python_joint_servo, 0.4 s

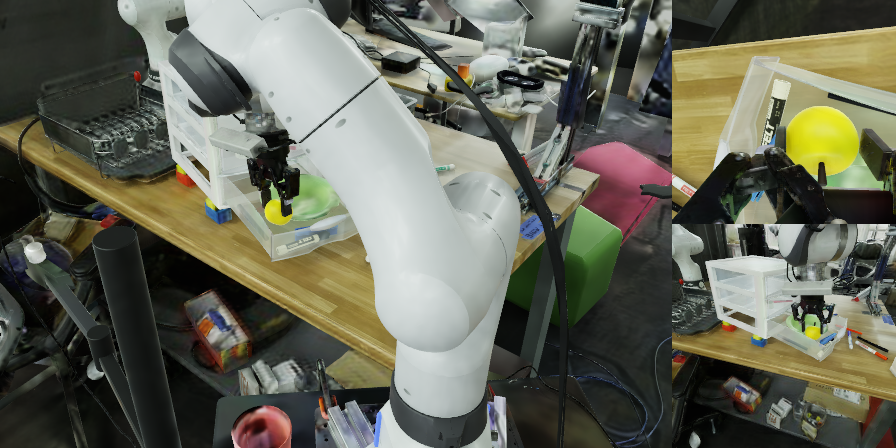R joints 60 44 -47 -102 37 120 47, 575 203 125, -16 -3 -99, 77 62 -15, 56. Camera -531 169 793, 84 -7 -54, -8 -100 0
arm.servo_j([1.042, 0.774, -0.817, -1.774, 0.642, 2.093, 0.819])
arm.gripper.move(0.056)

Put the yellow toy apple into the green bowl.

arm.servo_j([1.046, 0.733, -0.819, -1.791, 0.604, 2.049, 0.852])
arm.gripper.move(0.017)
